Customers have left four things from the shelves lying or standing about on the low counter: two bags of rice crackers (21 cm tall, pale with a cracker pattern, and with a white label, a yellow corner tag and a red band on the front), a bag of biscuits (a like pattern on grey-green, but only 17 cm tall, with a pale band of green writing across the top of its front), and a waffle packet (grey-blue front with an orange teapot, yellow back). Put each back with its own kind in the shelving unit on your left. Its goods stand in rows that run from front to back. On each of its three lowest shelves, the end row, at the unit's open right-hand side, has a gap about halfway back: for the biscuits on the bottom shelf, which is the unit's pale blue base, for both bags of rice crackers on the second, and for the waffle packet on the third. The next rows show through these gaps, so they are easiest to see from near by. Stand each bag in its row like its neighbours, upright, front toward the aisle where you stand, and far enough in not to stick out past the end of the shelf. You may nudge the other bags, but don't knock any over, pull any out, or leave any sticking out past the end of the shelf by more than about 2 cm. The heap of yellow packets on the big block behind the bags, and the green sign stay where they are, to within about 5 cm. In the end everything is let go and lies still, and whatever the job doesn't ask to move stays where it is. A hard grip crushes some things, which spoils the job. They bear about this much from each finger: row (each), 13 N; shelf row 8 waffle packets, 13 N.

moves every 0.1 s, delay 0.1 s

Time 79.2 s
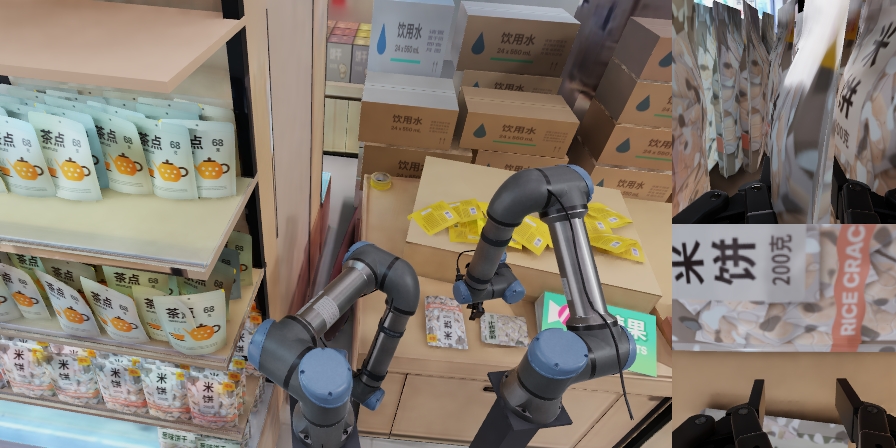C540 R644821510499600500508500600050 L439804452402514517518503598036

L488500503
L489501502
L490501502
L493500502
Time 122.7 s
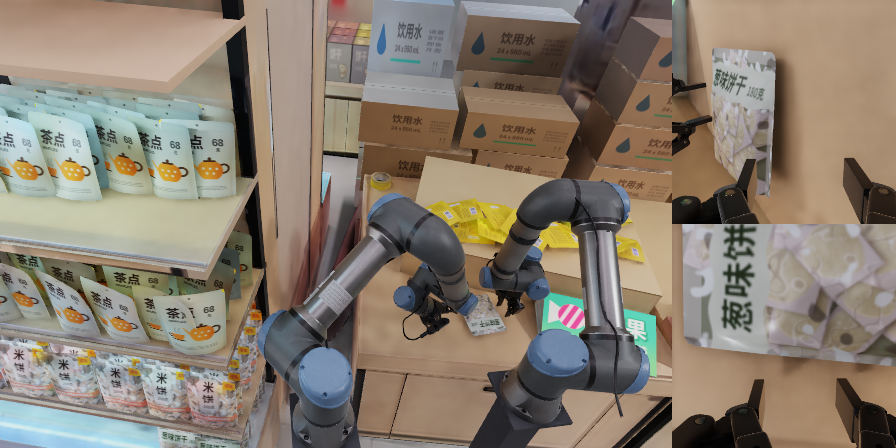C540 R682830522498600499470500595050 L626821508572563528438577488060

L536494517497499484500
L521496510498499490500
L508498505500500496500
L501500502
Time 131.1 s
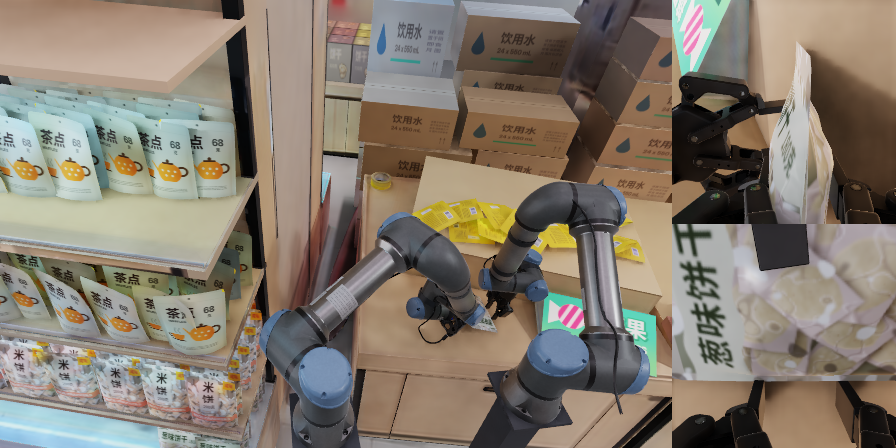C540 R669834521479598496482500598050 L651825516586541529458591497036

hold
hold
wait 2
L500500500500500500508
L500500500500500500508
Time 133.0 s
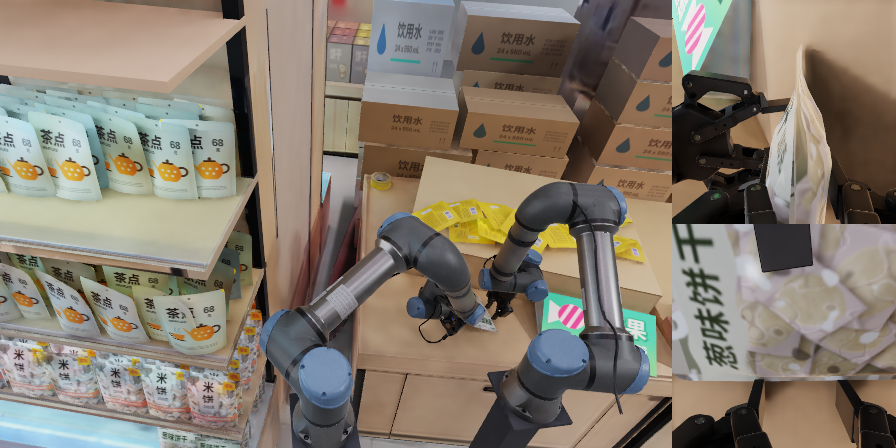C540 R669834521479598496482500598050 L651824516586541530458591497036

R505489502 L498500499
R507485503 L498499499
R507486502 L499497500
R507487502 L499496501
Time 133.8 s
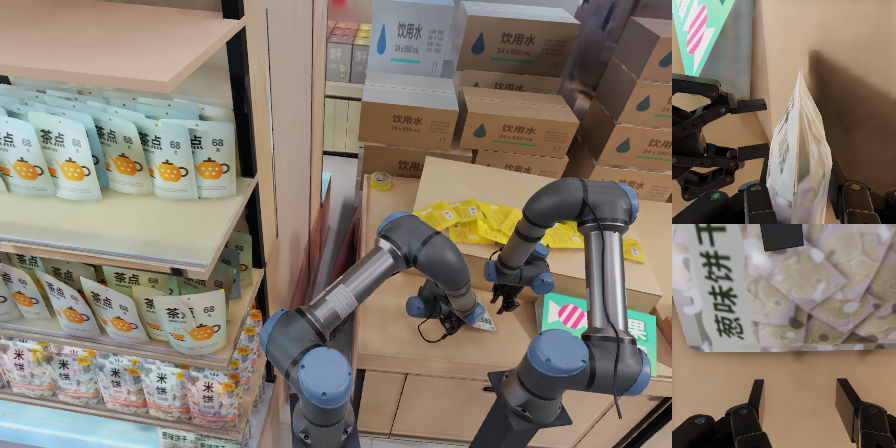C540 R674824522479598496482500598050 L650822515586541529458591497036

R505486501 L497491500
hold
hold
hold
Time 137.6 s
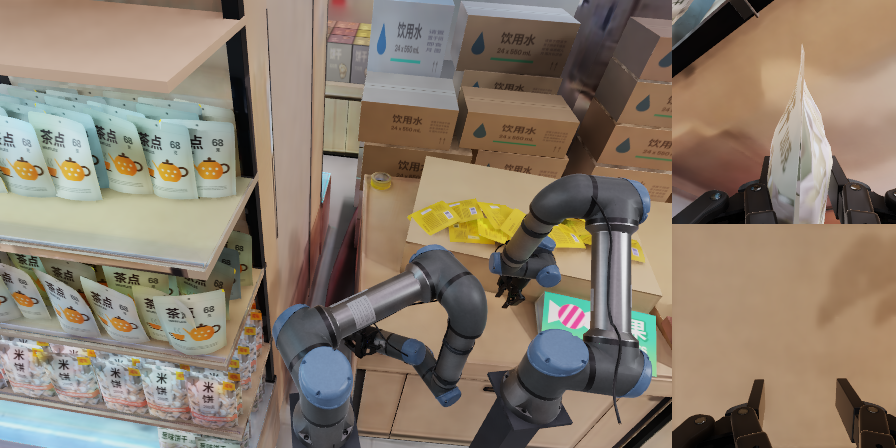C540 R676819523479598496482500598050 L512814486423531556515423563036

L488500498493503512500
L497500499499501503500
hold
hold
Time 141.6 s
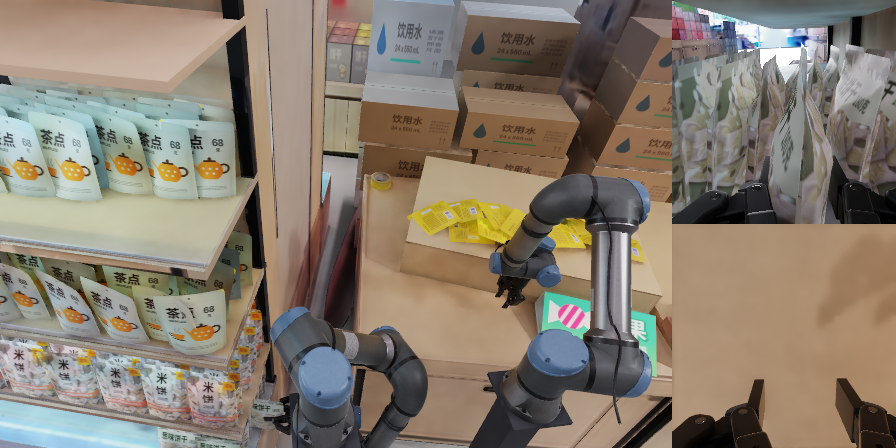C540 R676819522479598496482500598050 L454866433401510509509503600036

L482501502
L482501502
L483501502
L483501502
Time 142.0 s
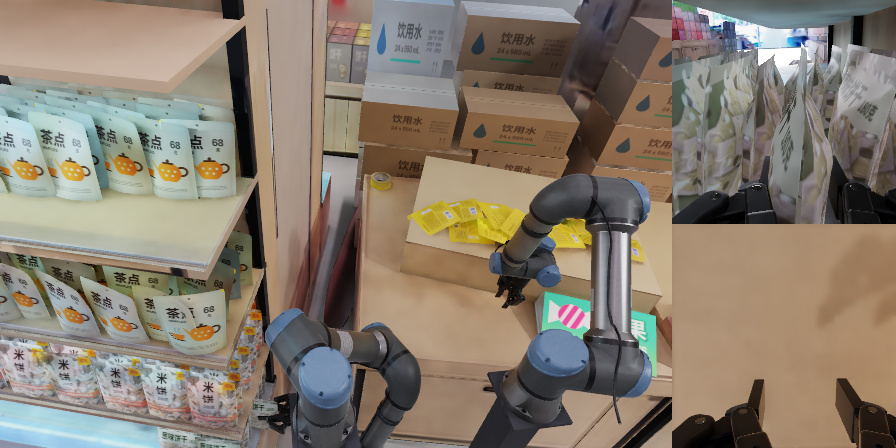C540 R676819522479598496482500598050 L449866434401510509509503600036

L483501502
L488501501
L489501501
L487501502
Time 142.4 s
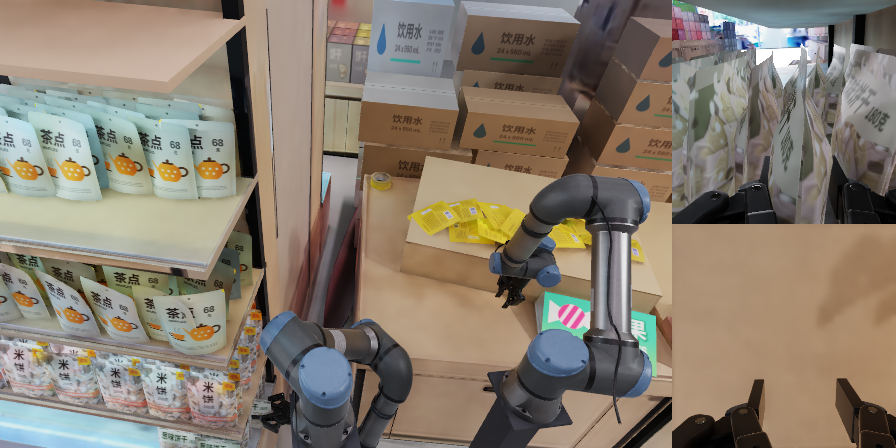C540 R676819522479598496482500598050 L444867435401510509509503600036

L483501502
L484501502
L485501501
L486501501
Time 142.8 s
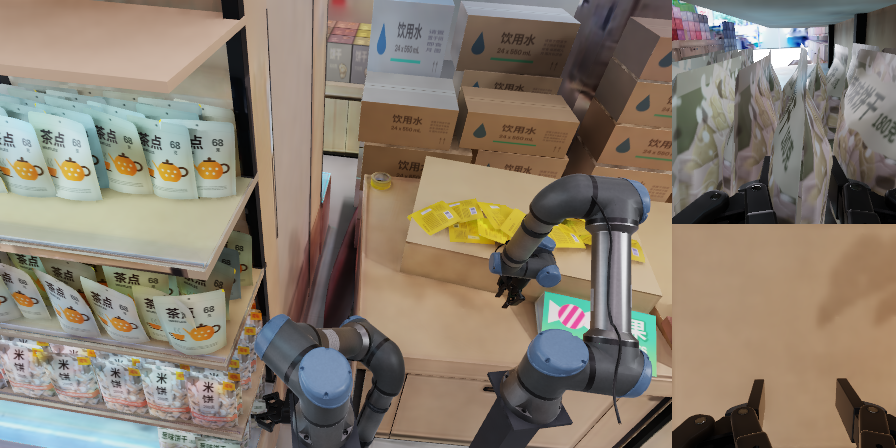C540 R676819522479598496482500598050 L438867436401510509509503600036

L487501502
L489500502
L492500501
L494502501
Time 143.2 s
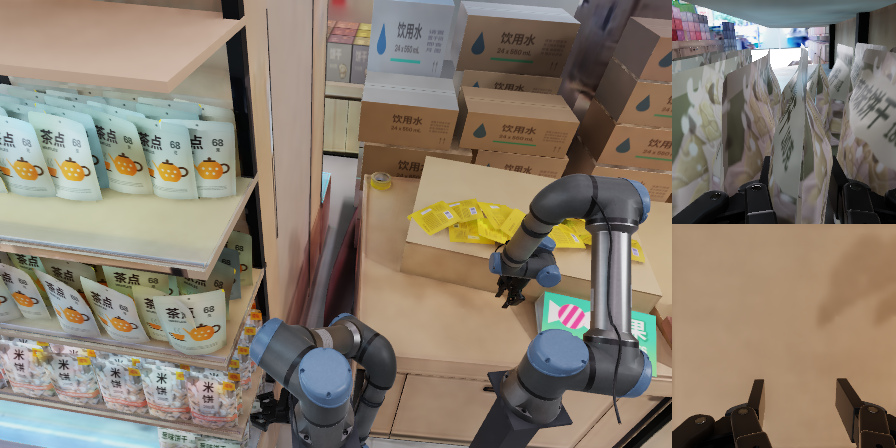C540 R676819522479598496482500598050 L434867436401510509509503600036

L494504501
L493505501
L494504500
L496502499
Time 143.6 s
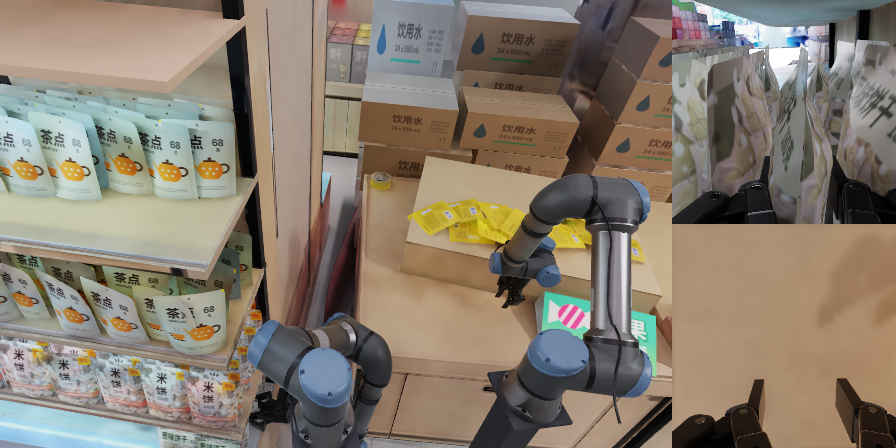C540 R676819522479598496482500598050 L432869437401510509509503600036

hold
L499500499500499500508
L499500499500499500508
L500500500500500500508
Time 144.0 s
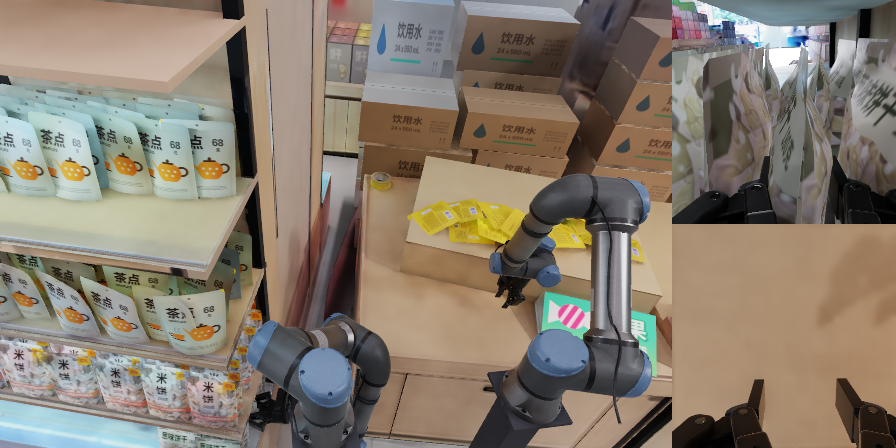C540 R676819522479598496482500598050 L431869437401510508509503600040

hold
L509495500
L516490498
L515491499
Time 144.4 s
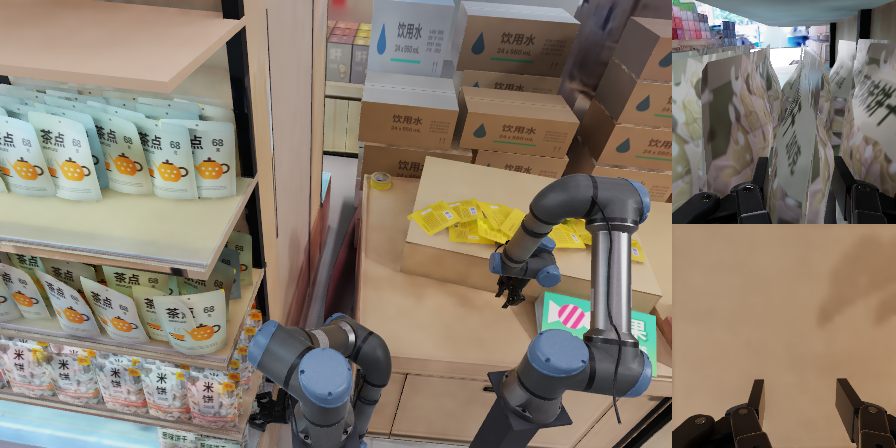C540 R676819522479598496482500598050 L433868437401510509509503600044

L507496500
hold
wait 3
L517490499
L534479498
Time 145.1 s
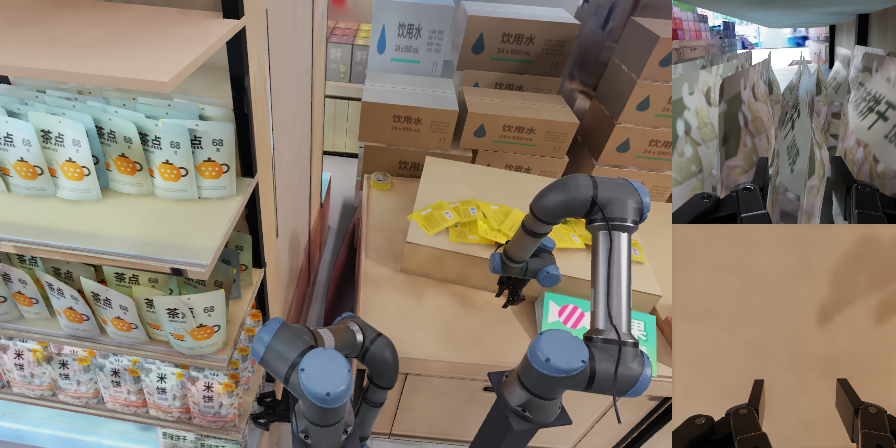C540 R676819522479598496482500598050 L436866436401510509509503600044

L547471498
L546472497
L546472497500500500516
L546472497500500500516
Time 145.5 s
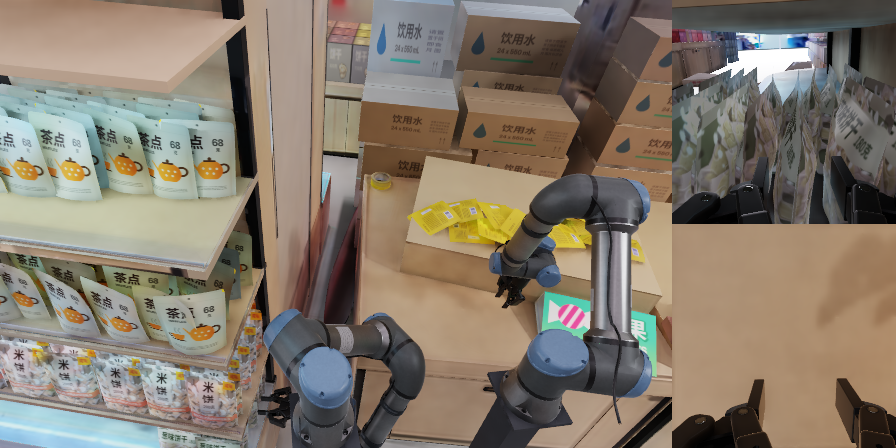C540 R676819522479598496482500598050 L451856435401510509509503600045

L530482498500500500514
L512493499
L499500500
hold
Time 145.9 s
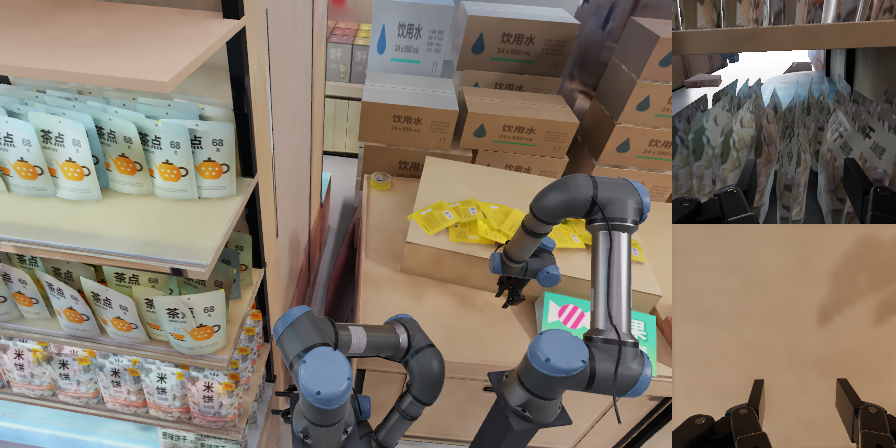C540 R676819522479598496482500598050 L461851434401510509509503600060

hold
hold
hold
hold
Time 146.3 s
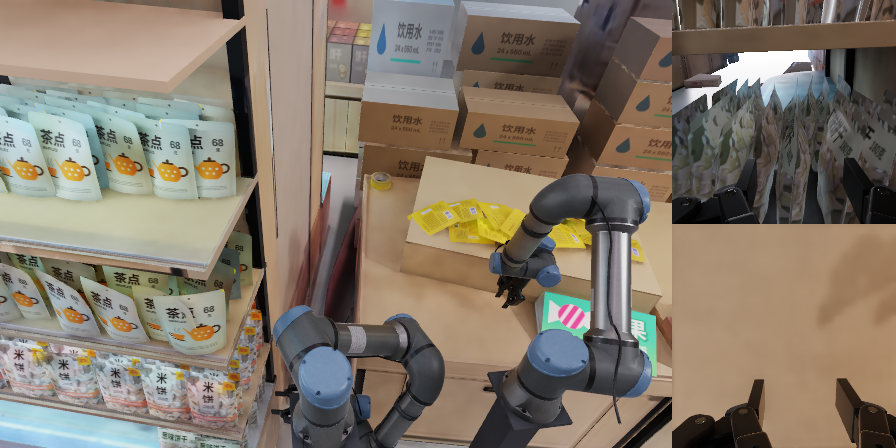C540 R676819522479598496482500598050 L461851434401510509509503600060

hold
hold
hold
hold
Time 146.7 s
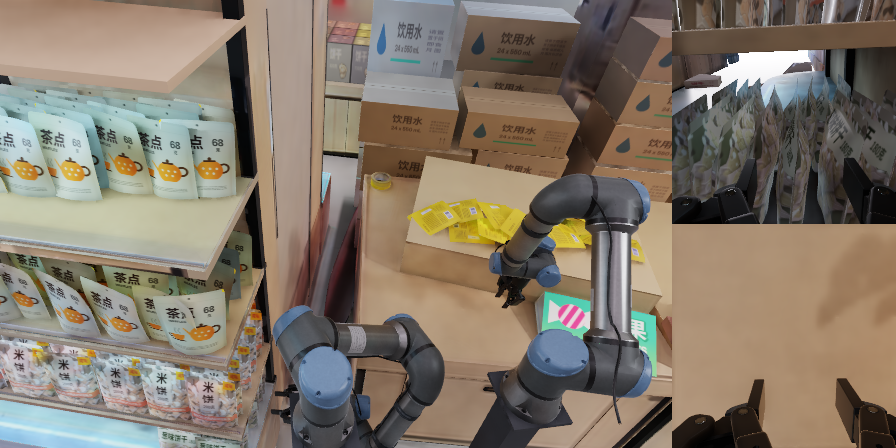C540 R676819522479598496482500598050 L461851434401510509509503600060

hold
hold
hold
hold
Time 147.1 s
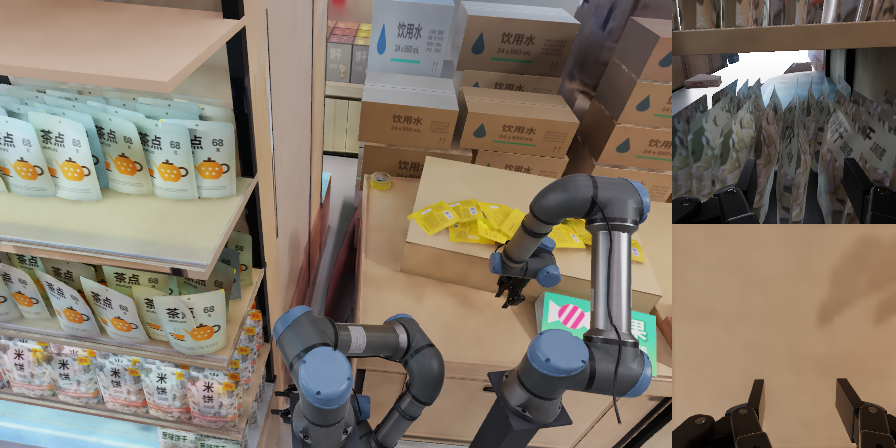C540 R676819522479598496482500598050 L461851434401510509509503600060

done
